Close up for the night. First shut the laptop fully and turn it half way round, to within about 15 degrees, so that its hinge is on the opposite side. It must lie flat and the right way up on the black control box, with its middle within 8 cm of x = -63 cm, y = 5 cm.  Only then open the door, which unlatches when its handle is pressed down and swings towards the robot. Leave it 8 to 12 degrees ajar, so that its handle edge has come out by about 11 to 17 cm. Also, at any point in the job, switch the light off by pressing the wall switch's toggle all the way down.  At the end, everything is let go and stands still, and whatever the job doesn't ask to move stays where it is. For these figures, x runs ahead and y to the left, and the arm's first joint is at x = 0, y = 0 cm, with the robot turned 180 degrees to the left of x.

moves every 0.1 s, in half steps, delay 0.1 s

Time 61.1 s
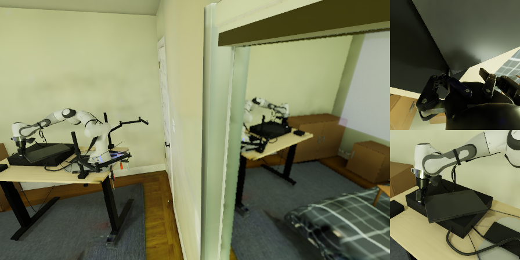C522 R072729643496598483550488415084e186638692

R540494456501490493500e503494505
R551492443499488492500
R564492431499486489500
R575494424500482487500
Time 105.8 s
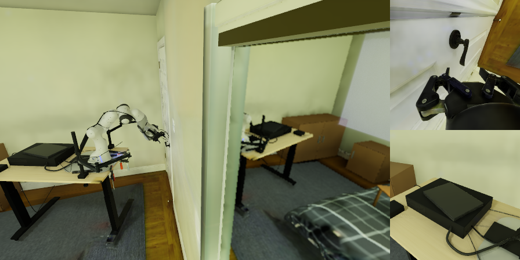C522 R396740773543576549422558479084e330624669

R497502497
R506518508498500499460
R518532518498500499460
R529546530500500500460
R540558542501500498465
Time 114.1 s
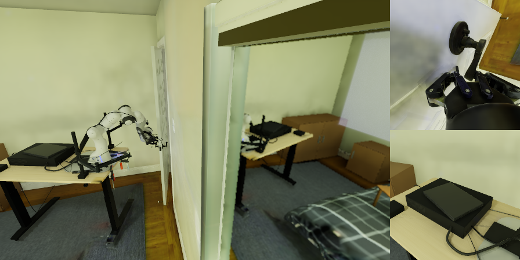C522 R379757778551576541420559491039e331628675

R469462484502504501521
R461444472500504500512
R456426460
R452416451
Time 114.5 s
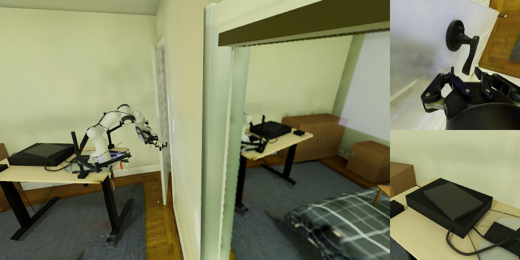C522 R374752777550576542419558492060e329623673

R465436457
R476458466
R487476478
R492488488
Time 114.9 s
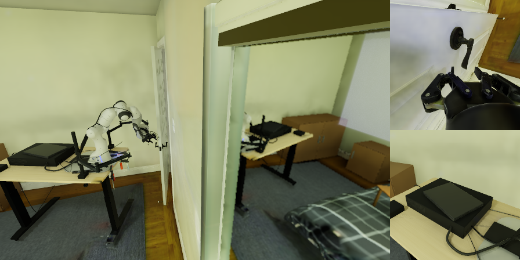C522 R370745773552575542420559492060e324615671

R495490493
R497492497
R498492499
R500492500
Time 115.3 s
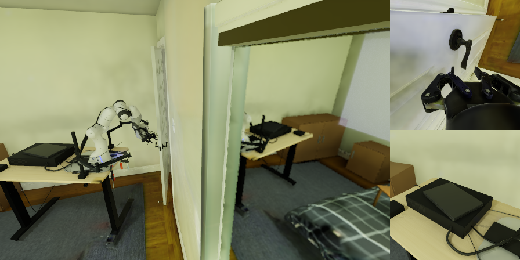C522 R370745772552575541419559493060e323614671

R499494502
hold
hold
hold
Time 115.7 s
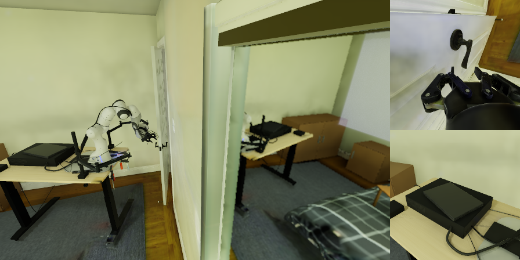C522 R370744772552576540419559494060e322613671

hold
hold
hold
hold
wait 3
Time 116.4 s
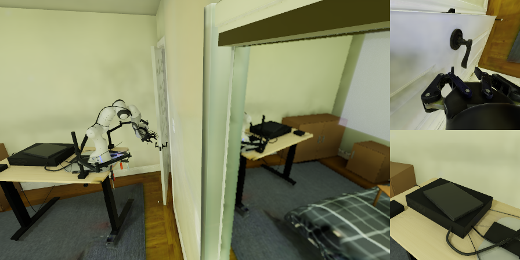C522 R369743772551576540419559493060e322613672

hold
hold
hold
hold
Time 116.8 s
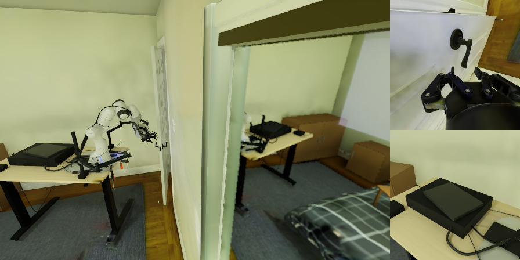C522 R369743772551576540419559493060e322613672

hold
hold
hold
hold
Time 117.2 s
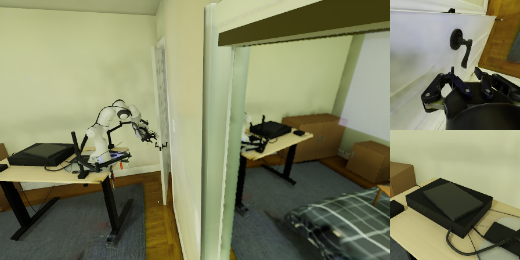C522 R369743772551576540419559493060e322613672

done
